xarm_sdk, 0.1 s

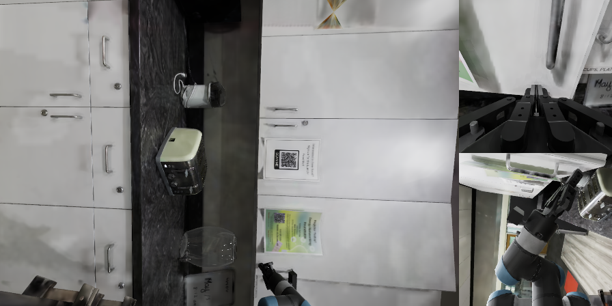R 407 -492 490, 61 -65 -45, -73 -69 0, 1. Camera 194 561 394, 67 -73 -9, 8 -5 100
arm.set_servo_cartesian([407.0, -492.4, 489.7, -179.6, -63.2, -46.9])
arm.set_gripper_position(13)

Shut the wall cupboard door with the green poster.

arm.set_servo_cartesian([418.8, -504.4, 490.7, -179.8, -63.3, -45.9])
arm.set_gripper_position(2)
